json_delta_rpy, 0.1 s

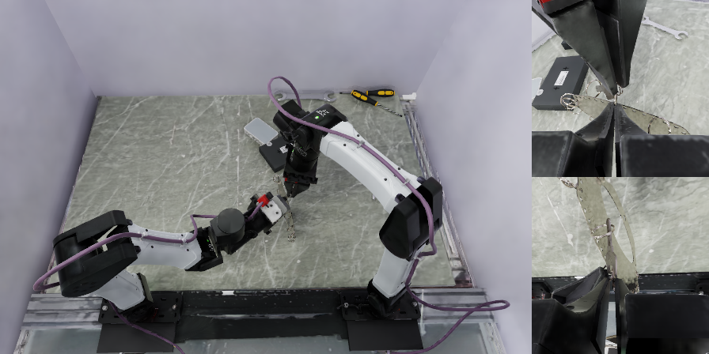R 245 -78 189, 10 11 -99, -18 -98 -12, 6. L 226 -55 171, 65 -76 -5, -74 -63 -24, 2. Camera -178 11 957, 52 -3 -86, -2 -100 2

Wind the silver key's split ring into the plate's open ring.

{"right": {"position": {"x": 0.1, "y": -0.7, "z": 0.2}, "rotation": {"roll": 0.1, "pitch": -0.1, "yaw": 0.3}, "grip": 0.00}, "left": {"position": {"x": 0.0, "y": 0.9, "z": -1.7}, "rotation": {"roll": 0.5, "pitch": 0.2, "yaw": 0.2}, "grip": 0.00}}
